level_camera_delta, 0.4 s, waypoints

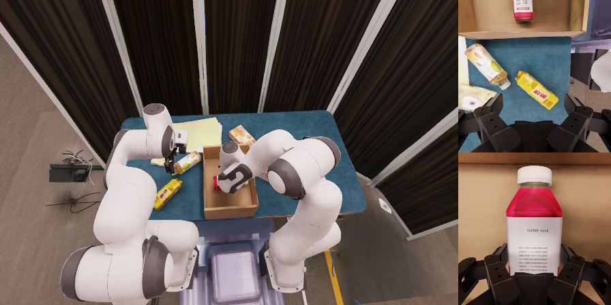R 25 1151 553, 0 100 0, 9 0 -100, 68. L -222 903 519, 2 100 -4, 4 -4 -100, 85. Camera 1198, 2 84 54, 100 -2 0

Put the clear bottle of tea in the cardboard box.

R508425508500504500502 L503562551502474501490
